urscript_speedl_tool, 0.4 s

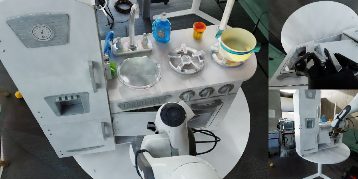R 115 932 483, 5 94 34, -99 -1 16, 41. Camera 1200, 0 81 59, 100 1 0

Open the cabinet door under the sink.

speedl(in_tool([-0.001, -0.001, -0.001, 0.00, 0.00, 0.00]), a=5)
rq_move(140)
